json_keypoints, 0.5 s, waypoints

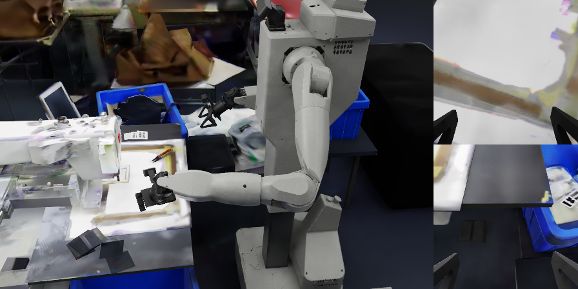R 370 -242 423, 80 1 -61, 1 -100 0, 89. L 594 357 451, 24 -53 -81, -93 -36 -5, 89. Base. Head -8 55. Camera 481 1591 1540, -8 -82 -56, -99 10 0
{"right": {"points": [274.4, -243.3, 496.0, 369.1, -187.4, 423.4, 370.7, -296.4, 423.4]}, "left": {"points": [564.3, 420.7, 548.2, 542.8, 337.8, 448.0, 644.5, 377.1, 453.1]}, "base": [0.0, 0.0, 0.000], "head": [-0.140, 0.966]}

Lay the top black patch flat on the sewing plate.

{"right": {"points": [274.3, -243.4, 495.9, 369.1, -187.4, 423.5, 370.7, -296.4, 423.3]}, "left": {"points": [670.6, 448.7, 566.7, 620.8, 415.2, 449.4, 728.5, 399.9, 458.8]}, "head": [-0.140, 0.969]}
